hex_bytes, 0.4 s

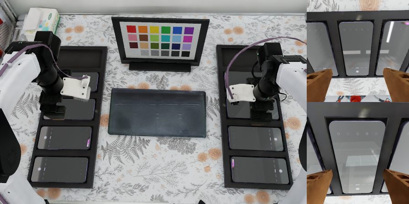R 303 822 367, 0 100 3, 4 -3 100, 88. L -291 771 367, 1 100 -1, -2 -1 -100, 88. Camera 863, -2 91 42, 100 2 0

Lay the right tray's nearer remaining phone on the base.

7F37DE8A18698058001817FF8078008047FF80219F
